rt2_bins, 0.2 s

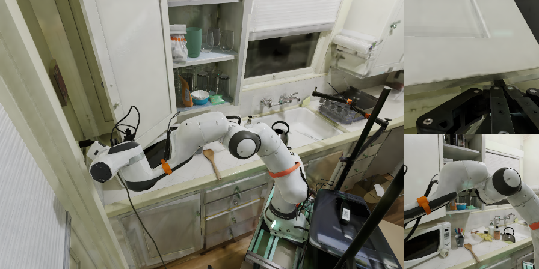R 726 280 397, 59 -66 -46, -37 29 -88, 0. Camera -9 792 1095, 40 -69 -60, -87 -50 0

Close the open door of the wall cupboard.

0 83 120 128 126 145 109 254
